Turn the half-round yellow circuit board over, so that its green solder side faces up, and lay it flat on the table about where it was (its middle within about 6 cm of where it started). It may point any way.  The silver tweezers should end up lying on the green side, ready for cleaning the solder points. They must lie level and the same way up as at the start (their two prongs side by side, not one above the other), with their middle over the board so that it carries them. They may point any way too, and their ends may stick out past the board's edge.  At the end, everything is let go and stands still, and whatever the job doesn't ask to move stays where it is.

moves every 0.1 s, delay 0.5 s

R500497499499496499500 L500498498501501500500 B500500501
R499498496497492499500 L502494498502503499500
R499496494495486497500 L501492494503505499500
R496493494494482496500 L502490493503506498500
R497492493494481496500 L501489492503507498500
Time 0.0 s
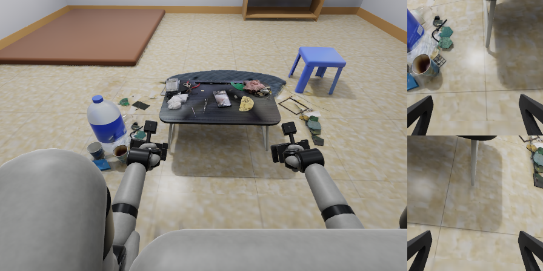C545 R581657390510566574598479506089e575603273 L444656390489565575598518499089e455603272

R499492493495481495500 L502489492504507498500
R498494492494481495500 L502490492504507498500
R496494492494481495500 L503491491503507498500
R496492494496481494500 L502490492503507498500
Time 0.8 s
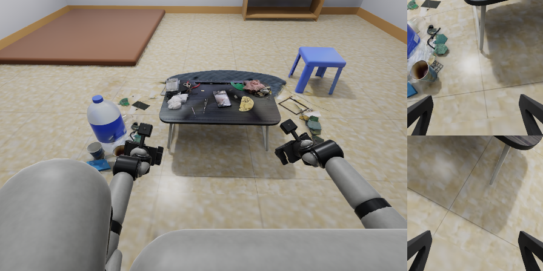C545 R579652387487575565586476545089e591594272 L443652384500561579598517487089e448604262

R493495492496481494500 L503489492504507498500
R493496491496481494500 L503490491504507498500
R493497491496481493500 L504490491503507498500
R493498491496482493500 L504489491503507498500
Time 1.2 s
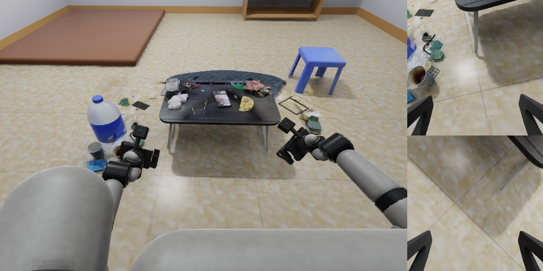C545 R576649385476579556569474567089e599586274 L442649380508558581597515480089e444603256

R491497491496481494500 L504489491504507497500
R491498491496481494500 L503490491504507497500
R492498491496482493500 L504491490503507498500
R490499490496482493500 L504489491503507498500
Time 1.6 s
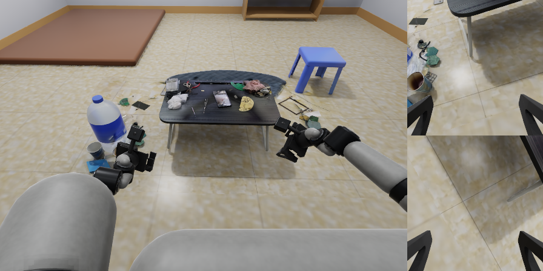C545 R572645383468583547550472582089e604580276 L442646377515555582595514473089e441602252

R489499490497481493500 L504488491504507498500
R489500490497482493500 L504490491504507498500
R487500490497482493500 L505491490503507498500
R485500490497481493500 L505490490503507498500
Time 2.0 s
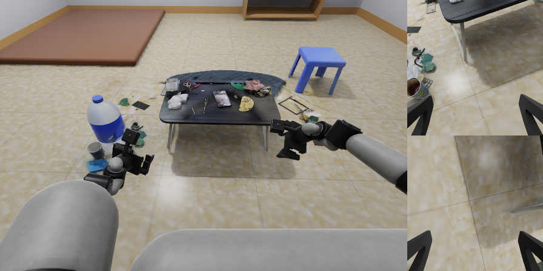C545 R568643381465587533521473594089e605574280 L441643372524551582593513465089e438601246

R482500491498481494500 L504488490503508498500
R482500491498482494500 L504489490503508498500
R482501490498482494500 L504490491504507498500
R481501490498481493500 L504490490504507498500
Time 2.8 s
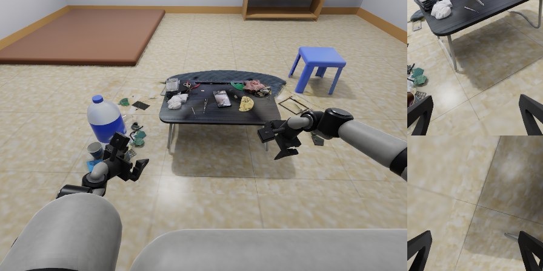C545 R557640375470595512467478592089e603568287 L441636364540544581586512451089e434598238

R478502490499482493500 L503491490503507498500
R477502490500481493500 L503491489503507498500
R478503491500481493500 L502491489503507498500
R477504490500481493500 L502492489503507498500
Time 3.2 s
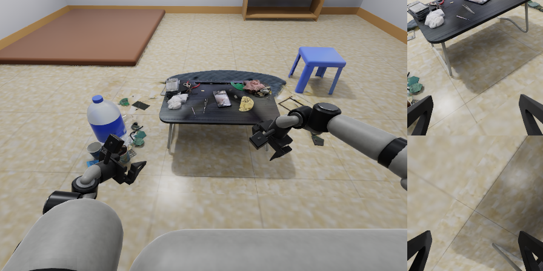C545 R550640372477597504442483580089e600567291 L441633360547540578582512444089e433597235

R477504490500482493500 L502493490503506498500
R484503493500489496500 L501495494502504499500
R487503494500491497500 L501496494501504499500
R490504494500490496500 L502495494502504499500
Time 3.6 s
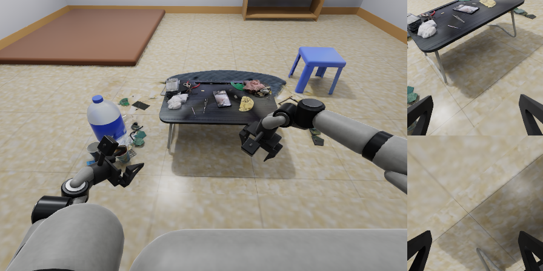C545 R541640369486599500422489562089e596566295 L441629357555536575577513438089e432596232

R489505492500490496500 L501495495502503499500
R488503494500492497500 L502497495501503499500
R494503495500495497500 L502497497
R495503496500496497500 L502497497501502499500
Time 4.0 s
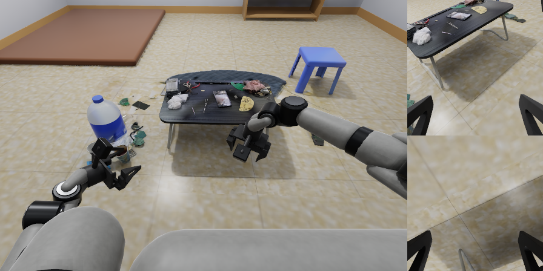C545 R533640366492600499411493545089e591567299 L441627353560533573573514433089e432595231

R495504495500495497500 L502496497502503499500
R492504494500494497500e494495505 L502496497502503499500
R493504494500494497500e494494505 L501497497
R494502497500495499500 L502496497
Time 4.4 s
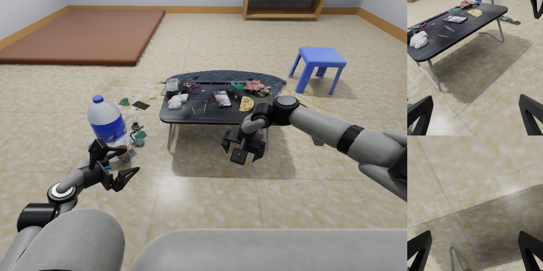C545 R530640365495600499406496535089e588566300 L441626352563532571571514431089e432595230

R496501499 L502497498
R498503498 L503498499
R499503498 L504497500
R499503498 L504497500
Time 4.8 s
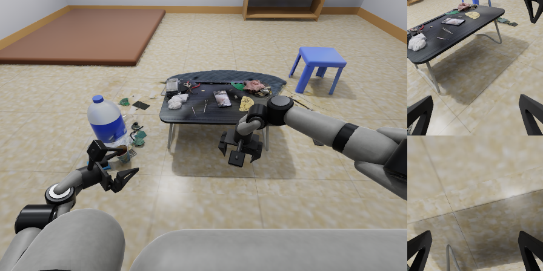C545 R528641364500600499404500529089e586566302 L441626351565530570569514429089e432595230

R498503498 L504497500
R498503498 L503498500
R499502498 L503498500
L502498500
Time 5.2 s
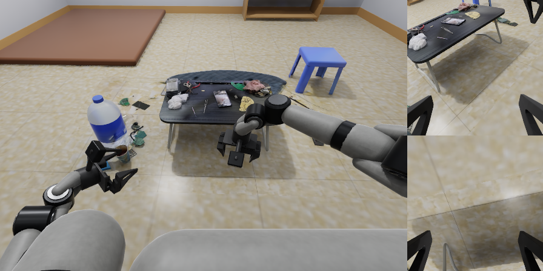C545 R527641364500600500403500526089e585565303 L440626350565530570570514430089e432595229

L501499500
hold
hold
hold
B505499500
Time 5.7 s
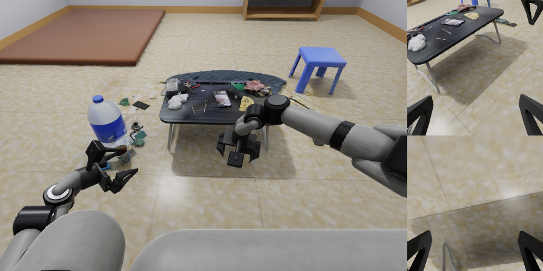C545 R527641364500600500403500525089e585565303 L441625350565530570569515429089e432595229

B510497500
B514496500
B518495500
B518495500
B519495500
B519495500
B519495500
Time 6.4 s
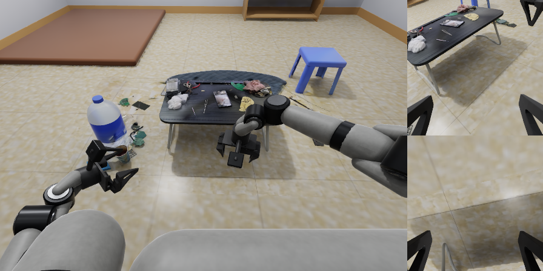C545 R528642361500600500403500526089e586565299 L442625348566530569568515428089e432595227

B519494500
B518494500
B518494500
B518495500
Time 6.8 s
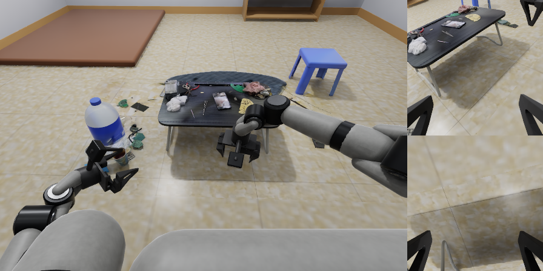C545 R534644359500600500404500527089e592567297 L448627347567530568567515428089e437597226

B519495500
B519495500
B519495500
B519494500
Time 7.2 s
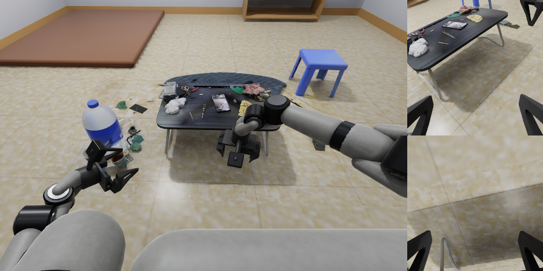C546 R527641360500600500404500527089e585564298 L441624348567530568567515428089e430594227

B519494500
B519494500
B519495500
B518495500
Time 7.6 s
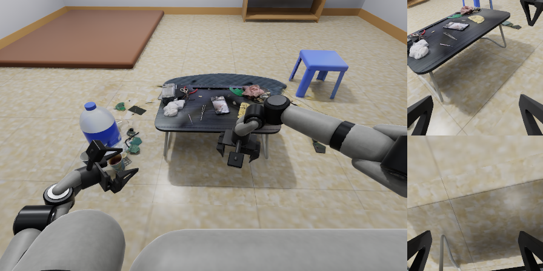C545 R531641361500600500403500526089e589565299 L445625348566530569568515428089e434594227

B518495500
B518495500
B519494500
B519494500
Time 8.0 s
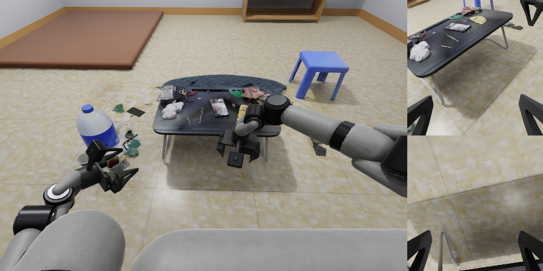C545 R528642360500600500404500527089e586565298 L442625348567530568567515428089e431595228

B519494500
B519495500
B519495500
B518495500
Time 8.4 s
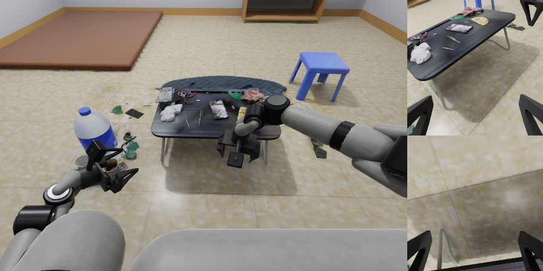C545 R527639358500600500403500526089e585562297 L442622345566530569568515428089e432592225

B518495500
B518494500
B519494500
B519494500
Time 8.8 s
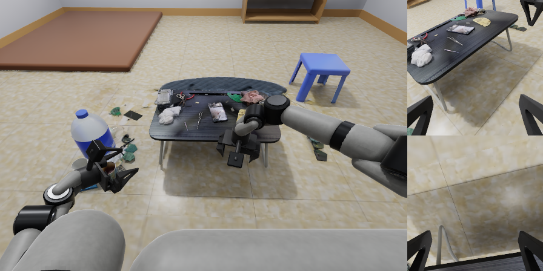C545 R527640359500600500404500527089e584564298 L441624347567530569568515428089e430594226

B519495500
B519495500
B518495500
B518495500
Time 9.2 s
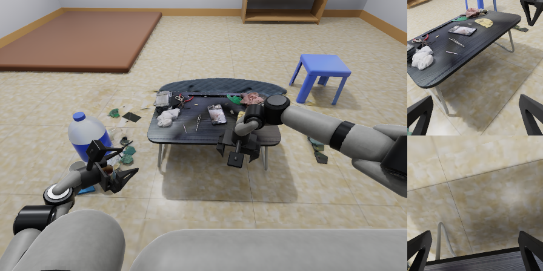C545 R530641359500600500404500527089e587564297 L444624347567530568568515428089e433594226

B518494500
B519494500
B519494500
B519495500
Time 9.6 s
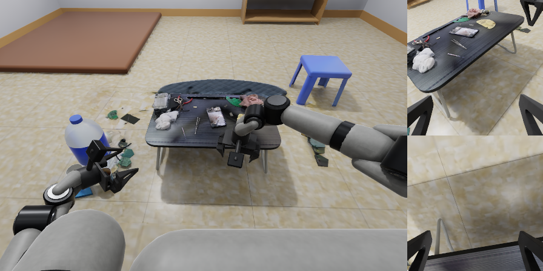C546 R528642360500600500403500526089e586565298 L442625347566530569568515428089e432595226

B519495500
B519495500
B519495500
B518494500
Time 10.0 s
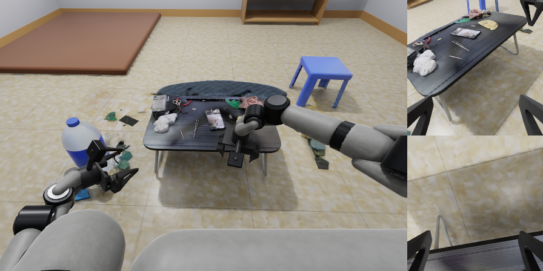C545 R530639360500600500403500525089e588562298 L444622346566530569568515429089e435592226

B518494500
B518494500
B519495500
B519495500
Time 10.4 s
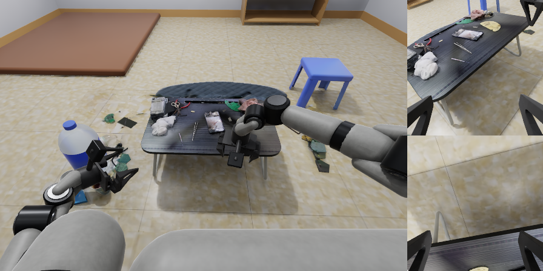C546 R528641358500600500404500526089e586564296 L442624345566530569568515428089e431594225

B519495500
B519495500
B519495500
B518494500
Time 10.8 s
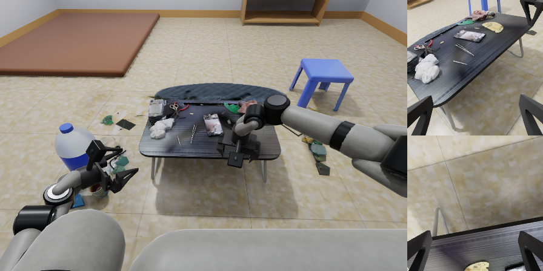C545 R530640359500600500404500528089e587563296 L444623348567530568567515427089e432593227

B518494500
B518494500
B519495500
B519495500
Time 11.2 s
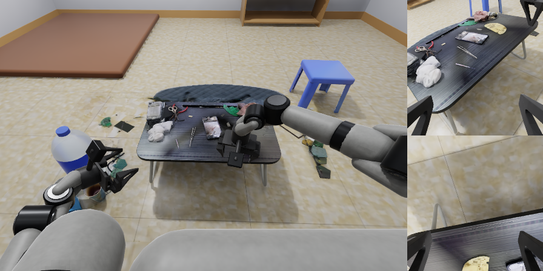C546 R526639356500600500404500526089e584563295 L440623344566530569568515428089e429593223

B519495500
B519495500
B519494500
B518494500
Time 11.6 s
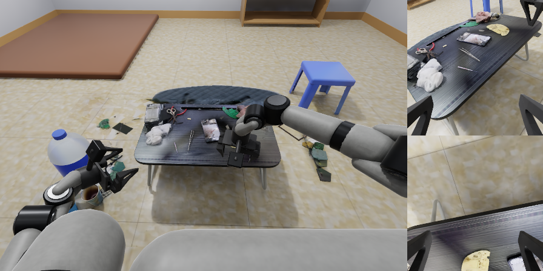C545 R528641359500600500404500526089e586564297 L442624347566530569568515428089e431594226

B518494500
B518495501
B519495500
B519495500
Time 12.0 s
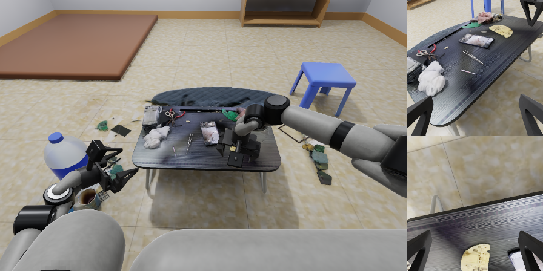C546 R527642356500600500403500526089e585566295 L441626344566530569568515428089e431596223

B519495500
B519494500
B519494500
B519494500
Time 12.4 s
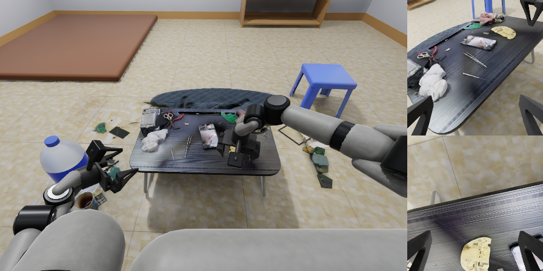C545 R526641361500600500404500527089e583565299 L440625349567530568567515428089e428595228

B519495500
B518495500
B518495500
B518495500
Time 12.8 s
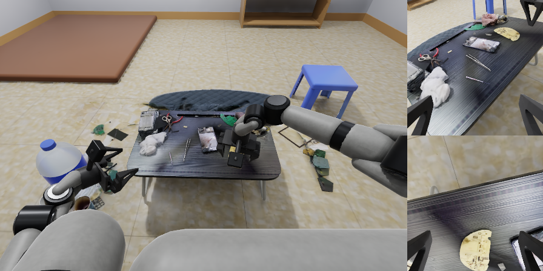C545 R529641363500600500403500526089e587565302 L443625350566530569568515428089e433595229

B519494500
B519494500
B519494500
B519495500
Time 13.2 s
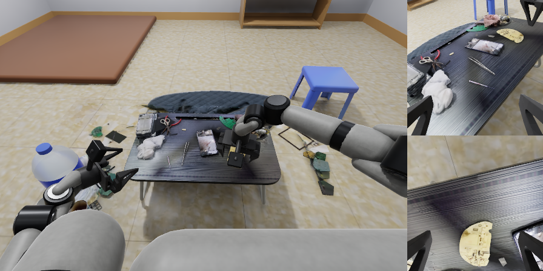C546 R528642360500600500404500527089e585566298 L442626348567530568567515428089e431596227

B518495500
B518495500
B518495500
B519494500
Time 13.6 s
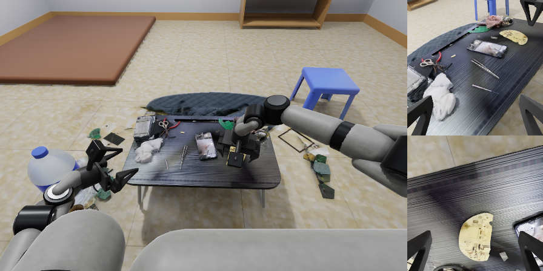C546 R529641360500600500404500527089e586565298 L443625347567530568568515428089e432595227

B519494500
B519494500
B519495500
B519495500
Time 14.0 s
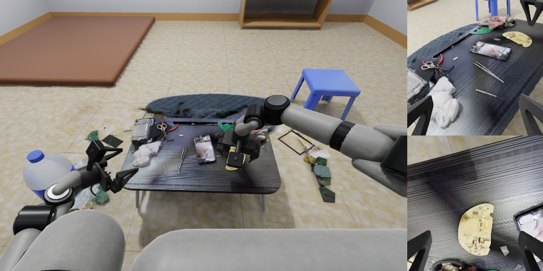C546 R529643360500600500403500526089e587567298 L443627347566530569568515428089e433597226

B519495500
B518495500
B518494500
B518494500
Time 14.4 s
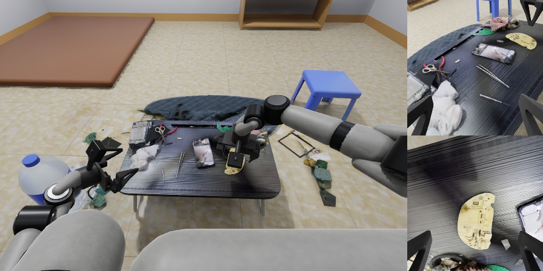C545 R530640359500600500403500526089e589564298 L445624346566530569568515428089e435594226

B518494500
B519495500
B519495500
B519495500
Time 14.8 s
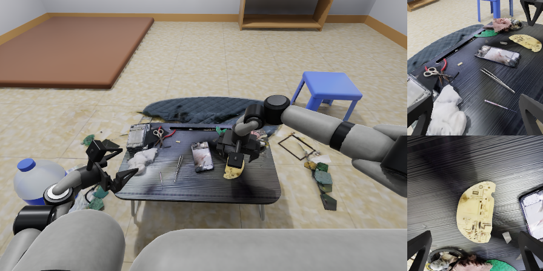C546 R526639358500600500404500526089e584563296 L440623345566530569568515428089e430593224

B519495500
B519494500
B519494500
B518494500
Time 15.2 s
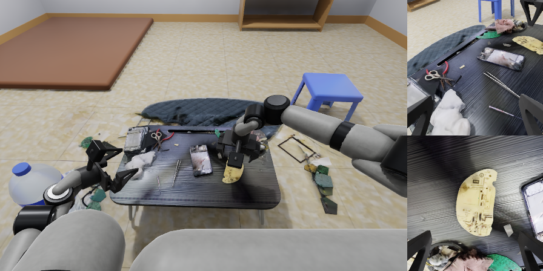C546 R526641361500600500404500527089e584565300 L440625349567530569568515428089e430595228

B514496500
B509497500
hold
hold
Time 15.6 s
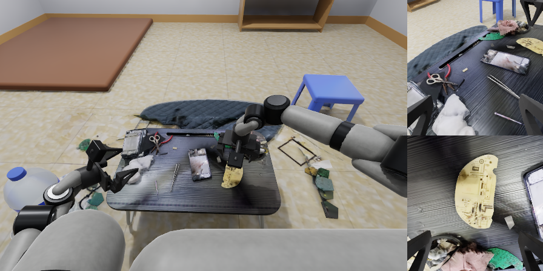C545 R525641362500600500403500525089e584565301 L440625348565530570569515429089e431595227

hold
hold
R499509498
R499519497
